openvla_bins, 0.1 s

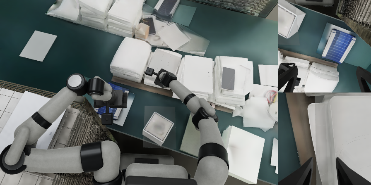R 123 -74 1248, -18 11 98, 39 -90 18, 35. L -113 54 870, 5 38 92, -100 -1 6, 89. Camera 1212, 0 -39 -92

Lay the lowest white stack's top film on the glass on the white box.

128 128 129 128 128 128 98 128 128 128 128 128 128 252
